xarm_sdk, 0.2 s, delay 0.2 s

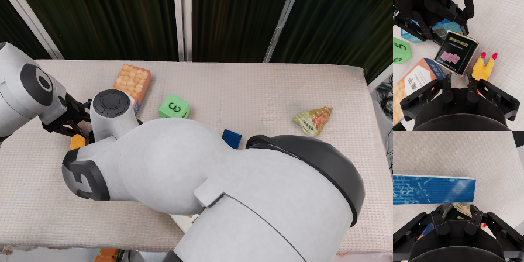R 438 212 31, 0 23 -97, -65 74 17, 69. L 521 292 31, -16 -36 -92, -53 82 -23, 36. Camera 168 -22 837, 39 -1 -92, -1 -100 0
right.set_servo_cartesian([438.0, 212.2, 31.1, 169.8, 8.8, -140.1])
right.set_gripper_position(690)
left.set_servo_cartesian([520.8, 292.0, 31.4, -166.1, -18.6, -151.4])
left.set_gripper_position(356)

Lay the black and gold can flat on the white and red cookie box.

right.set_servo_cartesian([441.8, 214.4, 30.0, 169.8, 8.7, -140.6])
right.set_gripper_position(599)
left.set_servo_cartesian([515.9, 289.1, 31.1, -166.1, -18.7, -151.4])
left.set_gripper_position(296)
